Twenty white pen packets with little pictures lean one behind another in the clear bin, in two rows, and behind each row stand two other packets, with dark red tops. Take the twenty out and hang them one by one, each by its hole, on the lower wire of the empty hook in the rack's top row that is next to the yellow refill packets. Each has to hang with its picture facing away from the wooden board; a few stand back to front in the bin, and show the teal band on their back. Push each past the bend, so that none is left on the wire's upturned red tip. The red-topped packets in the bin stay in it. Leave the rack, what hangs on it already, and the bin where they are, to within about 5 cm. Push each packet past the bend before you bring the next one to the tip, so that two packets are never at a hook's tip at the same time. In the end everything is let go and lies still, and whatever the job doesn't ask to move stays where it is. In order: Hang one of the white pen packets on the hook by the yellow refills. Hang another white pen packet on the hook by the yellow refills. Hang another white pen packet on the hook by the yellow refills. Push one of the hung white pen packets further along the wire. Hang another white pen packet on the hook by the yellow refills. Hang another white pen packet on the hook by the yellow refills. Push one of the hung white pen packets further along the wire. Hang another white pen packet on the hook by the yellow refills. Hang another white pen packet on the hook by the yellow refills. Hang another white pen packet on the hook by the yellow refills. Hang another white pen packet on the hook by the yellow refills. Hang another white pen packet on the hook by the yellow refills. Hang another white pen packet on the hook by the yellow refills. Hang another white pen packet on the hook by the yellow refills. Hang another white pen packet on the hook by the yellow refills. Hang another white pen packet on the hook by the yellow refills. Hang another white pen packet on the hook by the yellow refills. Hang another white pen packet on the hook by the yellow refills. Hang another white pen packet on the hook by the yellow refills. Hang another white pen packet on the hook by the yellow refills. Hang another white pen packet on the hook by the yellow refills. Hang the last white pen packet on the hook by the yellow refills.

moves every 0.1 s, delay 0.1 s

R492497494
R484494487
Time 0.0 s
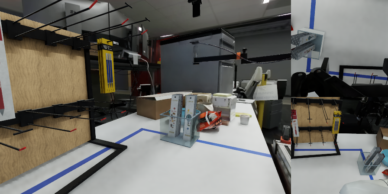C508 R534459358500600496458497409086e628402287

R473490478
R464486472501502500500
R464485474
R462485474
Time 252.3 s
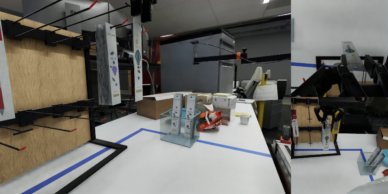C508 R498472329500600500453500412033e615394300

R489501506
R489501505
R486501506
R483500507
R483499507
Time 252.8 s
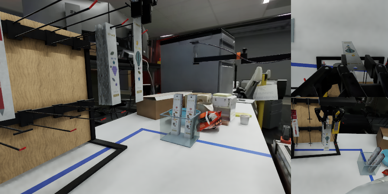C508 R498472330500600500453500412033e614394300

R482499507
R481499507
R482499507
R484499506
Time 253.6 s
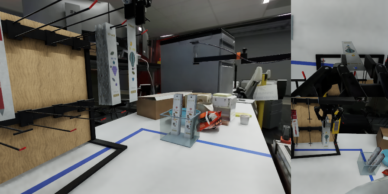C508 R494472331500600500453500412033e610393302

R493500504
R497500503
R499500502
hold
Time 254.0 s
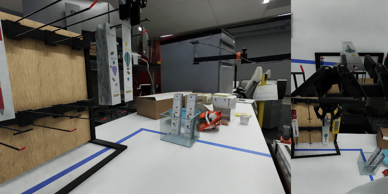C508 R492472332500600500453500412033e608393302

R502499500
R502499500
R502499500
R502499500
R502499500
R502499500
R502499500
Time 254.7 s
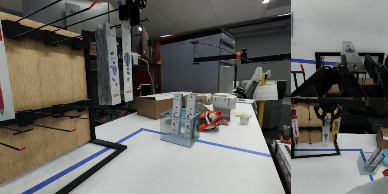C508 R492472332500600500454500411033e608393302

R502499500
R502499500
R502499500
R502499500
R502499499
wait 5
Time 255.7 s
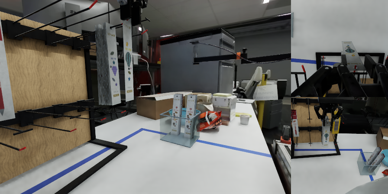C508 R493472332500600500454500411033e608393302

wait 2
R493504502
R487508506
R478508510
R470509515
R465508517
R463506518
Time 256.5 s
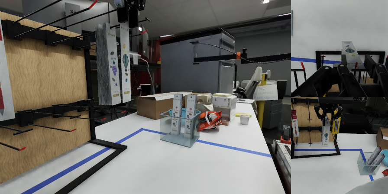C508 R490473334499600501453500412033e606392303

R468503514
R477503510
R484503507
R489503505
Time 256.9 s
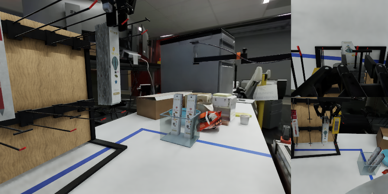C508 R484474337499600501453500412033e600391305

R491503504499499499520
R493503504499499499520
R495503503499499499520
R498503502499499499515
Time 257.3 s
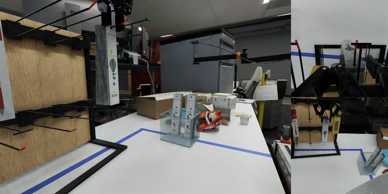C508 R481474338499600500453500412047e598391306

R501503501499499499506
R503502499
R513500493
R522499488
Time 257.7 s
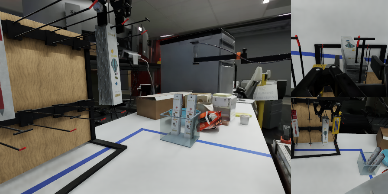C508 R481474339500600500454500411053e597391306

R535498481
R548498474
R550497472
R555499472499505500500
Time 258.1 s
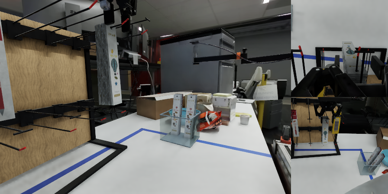C508 R488474336501600501455501411053e603392304

R558501474499510500500
R556503477499512500500
R557507485498516500500
R558510492498520500500
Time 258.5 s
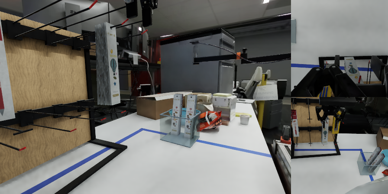C508 R500473331501600500448501415053e615394300

R552511497498519499500
R550513505498521499500
R547515512497522499500
R541515512497520500500
